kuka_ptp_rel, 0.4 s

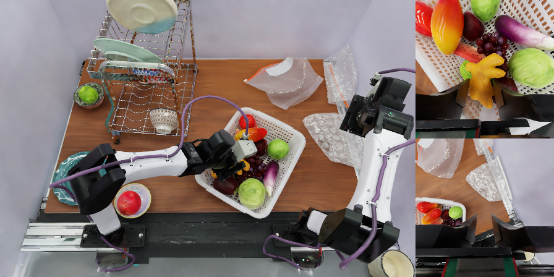R joints -25 68 76 -59 -1 0, 260 -420 253, 58 -25 -77, -40 -91 0, 38. L joints -60 98 60 -9 0 10, 221 -64 83, 35 -59 -73, -91 -39 -12, 57. Camera -171 13 954, 49 -1 -87, 0 -100 1

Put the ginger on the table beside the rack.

R: GRIP(37.2)
L: PTP_REL {A1 0.21, A2 -1.63, A3 6.18, A4 -11.42, A5 -0.18, A6 -0.12}
L: GRIP(16.8)
